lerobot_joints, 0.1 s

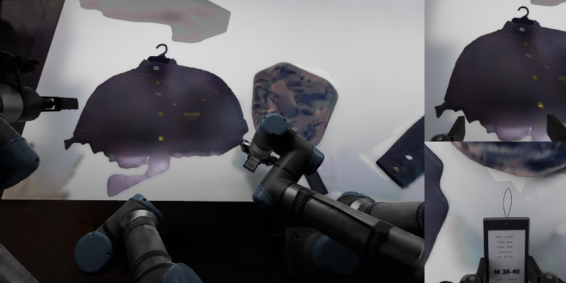R joints -39 -83 -135 -52 90 83, 329 -156 82, 0 -1 -100, -54 -84 1, 47. L joints -44 -54 -111 -86 70 41, 375 412 417, 47 -2 -88, 2 -100 3, 88. Camera 64 5 978, 35 1 -94, 1 -100 0
{"right_j1.pos": -38.9, "right_j2.pos": -83.2, "right_j3.pos": -134.9, "right_j4.pos": -52.1, "right_j5.pos": 90.0, "right_j6.pos": 83.3, "right_grip.pos": 53, "left_j1.pos": -43.7, "left_j2.pos": -53.7, "left_j3.pos": -110.7, "left_j4.pos": -85.9, "left_j5.pos": 69.6, "left_j6.pos": 40.7, "left_grip.pos": 100}

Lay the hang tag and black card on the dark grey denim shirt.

{"right_j1.pos": -39.2, "right_j2.pos": -86.4, "right_j3.pos": -132.3, "right_j4.pos": -50.8, "right_j5.pos": 89.8, "right_j6.pos": 80.2, "right_grip.pos": 42, "left_j1.pos": -46.0, "left_j2.pos": -56.1, "left_j3.pos": -110.8, "left_j4.pos": -83.0, "left_j5.pos": 70.5, "left_j6.pos": 38.9, "left_grip.pos": 54}
